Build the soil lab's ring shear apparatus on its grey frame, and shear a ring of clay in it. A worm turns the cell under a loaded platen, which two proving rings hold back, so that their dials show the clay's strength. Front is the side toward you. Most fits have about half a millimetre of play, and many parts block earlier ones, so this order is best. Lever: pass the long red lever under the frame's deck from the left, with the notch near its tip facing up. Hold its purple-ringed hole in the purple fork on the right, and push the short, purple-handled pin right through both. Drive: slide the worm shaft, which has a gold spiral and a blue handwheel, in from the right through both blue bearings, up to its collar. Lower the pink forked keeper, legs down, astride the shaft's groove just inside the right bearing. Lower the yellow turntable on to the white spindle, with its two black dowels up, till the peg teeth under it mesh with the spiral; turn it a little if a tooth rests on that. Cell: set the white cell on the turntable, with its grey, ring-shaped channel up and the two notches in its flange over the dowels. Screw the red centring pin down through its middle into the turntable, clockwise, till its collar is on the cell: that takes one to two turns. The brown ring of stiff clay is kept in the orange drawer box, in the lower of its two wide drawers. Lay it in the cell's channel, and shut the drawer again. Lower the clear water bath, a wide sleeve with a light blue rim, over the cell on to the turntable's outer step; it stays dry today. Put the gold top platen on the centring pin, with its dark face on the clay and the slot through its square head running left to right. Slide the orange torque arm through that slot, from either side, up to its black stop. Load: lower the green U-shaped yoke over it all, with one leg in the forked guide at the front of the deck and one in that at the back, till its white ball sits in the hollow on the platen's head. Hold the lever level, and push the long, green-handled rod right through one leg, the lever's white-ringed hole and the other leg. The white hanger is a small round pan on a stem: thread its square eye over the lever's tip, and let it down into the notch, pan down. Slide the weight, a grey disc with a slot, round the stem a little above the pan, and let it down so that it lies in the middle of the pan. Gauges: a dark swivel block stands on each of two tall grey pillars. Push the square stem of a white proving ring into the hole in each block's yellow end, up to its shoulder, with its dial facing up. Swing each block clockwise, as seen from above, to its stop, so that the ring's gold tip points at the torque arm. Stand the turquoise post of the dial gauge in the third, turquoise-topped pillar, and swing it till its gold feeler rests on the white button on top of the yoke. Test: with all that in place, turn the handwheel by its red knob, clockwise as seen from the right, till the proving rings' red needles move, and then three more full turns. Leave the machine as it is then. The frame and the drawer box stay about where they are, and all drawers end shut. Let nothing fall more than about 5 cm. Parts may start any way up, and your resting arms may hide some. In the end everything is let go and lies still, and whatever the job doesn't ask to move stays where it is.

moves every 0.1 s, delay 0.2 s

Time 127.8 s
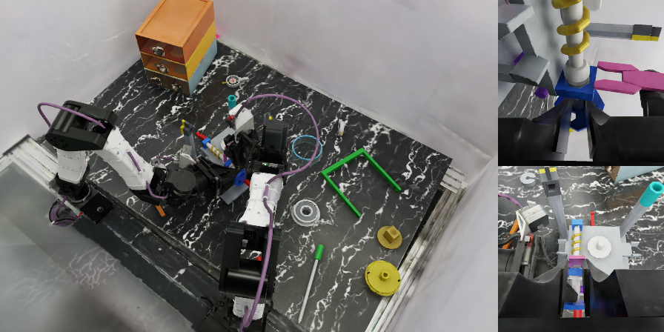C558 R488730409434537566570499571019 L496751401572519567514402513017

R499510496
R500509496
R500504498
R500502498
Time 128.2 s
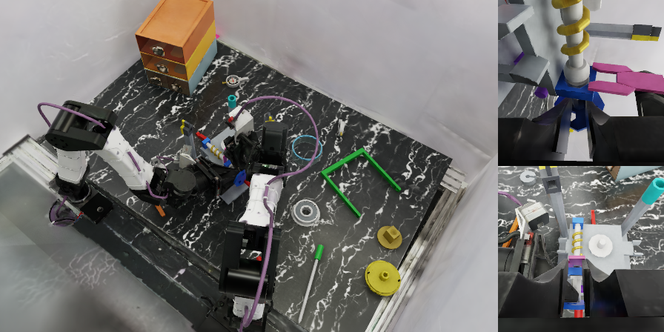C558 R488732408434537566570499571019 L496751401572519567514402513017

R499501499
hold
hold
hold
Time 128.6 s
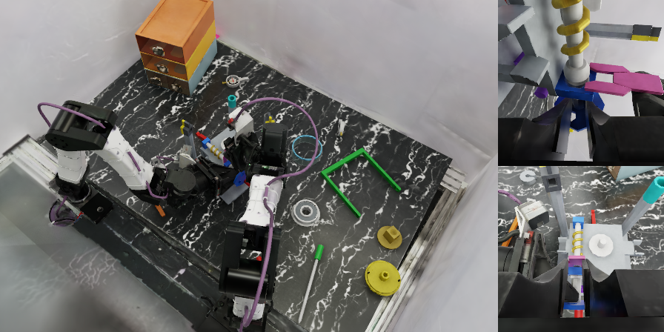C558 R488732408434537566570499571019 L496751401572519567514402513017

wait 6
R500502499
R500503499
R500504499
R500505499
R500506499
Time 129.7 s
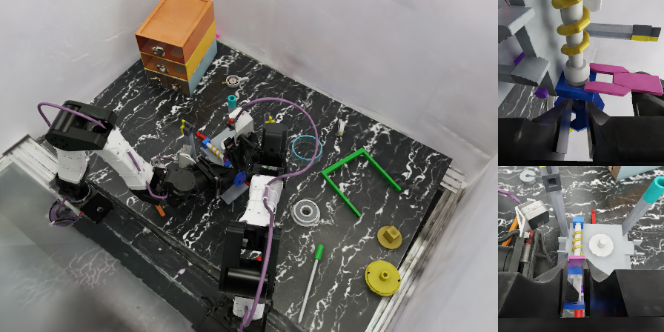C558 R488733408434537566570499571019 L496751401572519567514402513017

R501506499
R501506499
R500507499
R500507499
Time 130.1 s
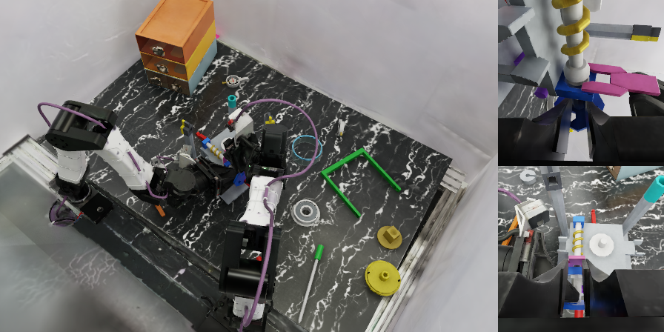C558 R488733408434536566570499571019 L496751401572519567514402513017

R500508500
R501508500
R500509500
R501508500
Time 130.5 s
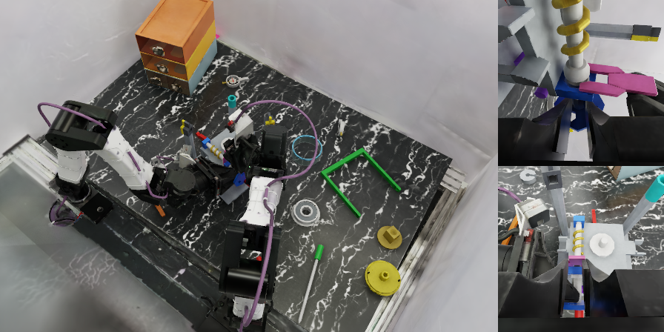C558 R488734408434536566570498571019 L496751401572519567514402513017

R501507500
R501507500
R501507500
R501507500
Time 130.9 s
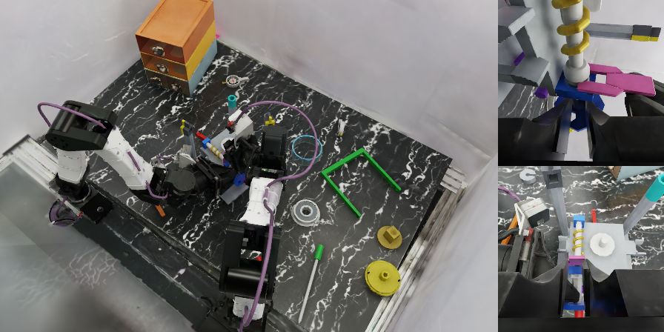C558 R488734408434536566570498571019 L496751401572519567514402513017

R501507500
R500506500
R500504499
R500502499
hold
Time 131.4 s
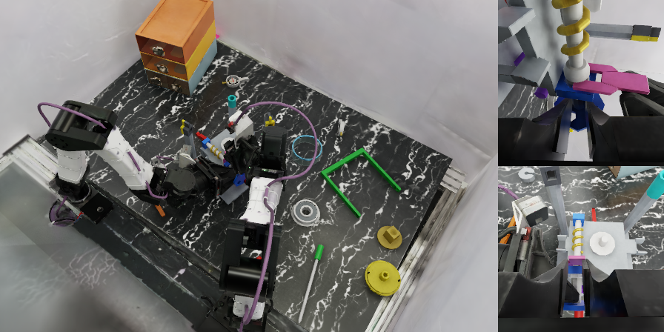C558 R488735408434536566570499571019 L496751401572519567514402513017

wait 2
R500502499
R500504499
R500506499
R500507499
R500509500
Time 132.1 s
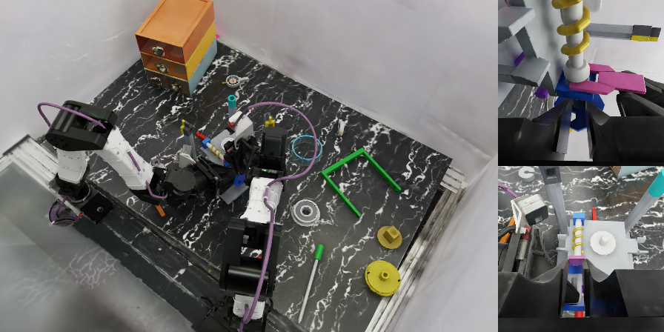C558 R488736408434537566570499571019 L496751401572519567514402513017

R500510500
R501511500
R501511500
R500507500
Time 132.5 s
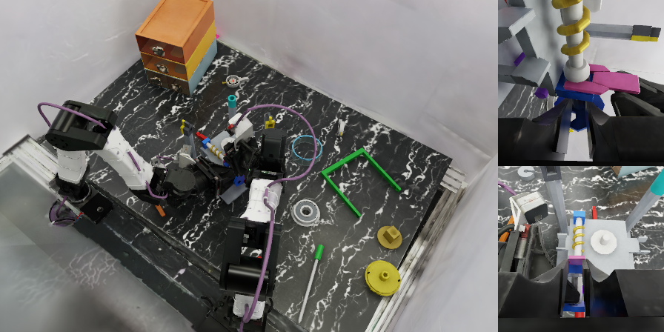C558 R488737408434536566570499571019 L496751401572519567514402513017

R500505500
R500504500
R501503500
R501503500
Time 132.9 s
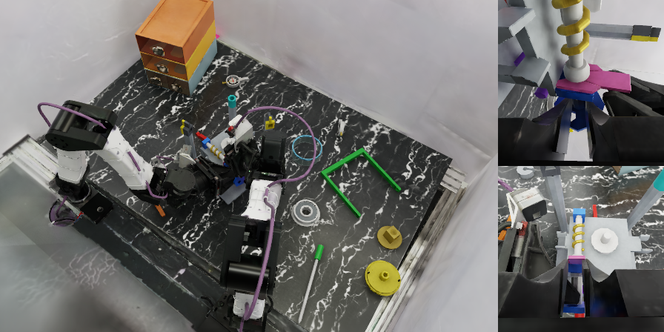C558 R488739408434536566570499571019 L496751401572519567514402513017

R501503500
R500503500
R500503500
R500502500
R501502500
R501502500
R501502500
R500502500
R500502500
R500502500
R501502500499500500514
R501502500499500500514
R501502500499500500513
R499495501
R498493500
R499493500
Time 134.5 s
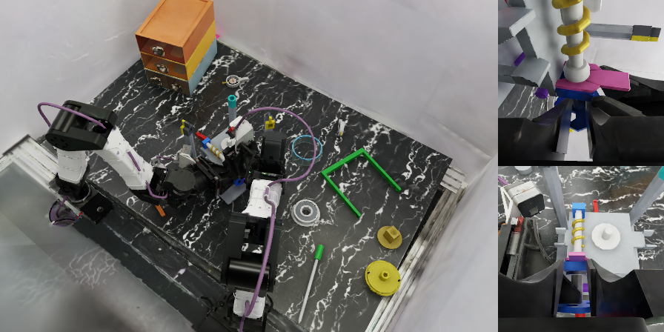C558 R488741408434538565571501571031 L496751401572519567514402513017

R499493500
R503485496
R506476493
R508470490
R508465489
R505468495505498500500 L500500500500500500514
R503469501507498500500 L500500500500500500514
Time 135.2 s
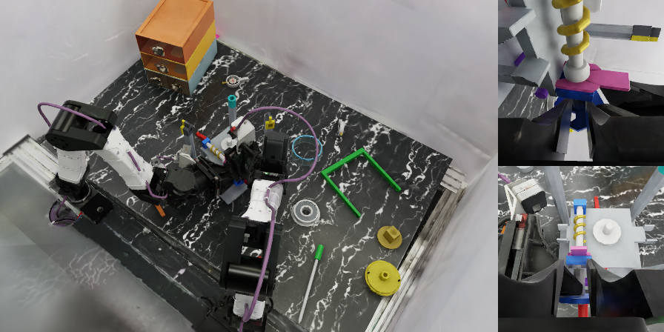C558 R490740405435541564571504570031 L496751401572519567514402513017

R501472505509498499500 L500500500500500500513
R501474507509498499500 L501498498
R501475507510498499500 L501497498
R501475507510498499500 L501497498
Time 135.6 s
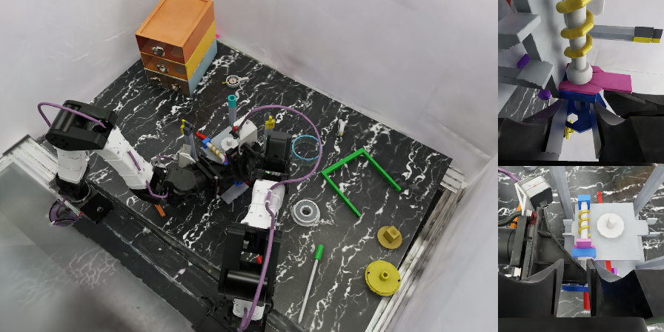C558 R490739403435542563572506570031 L496751402572519567515402513029

R501476507509498499500 L501497498
R501479507508498499500 L496496493
R501487506506499499500 L492495489
R501496503 L489495486
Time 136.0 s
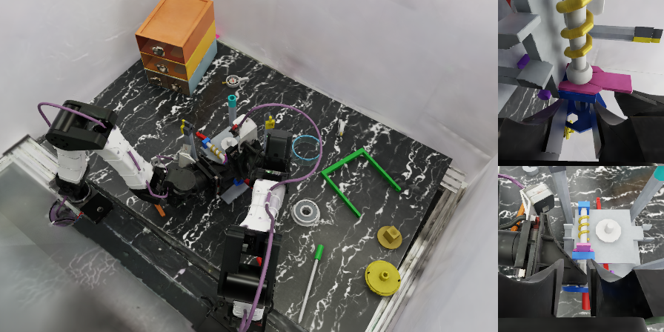C558 R490734404434540564571503571031 L496751402572519567515402513029

R501502501 L487495485
R501503501 L489494483
R501504500 L491495480499503500500
R500504500 L492496478499504500500
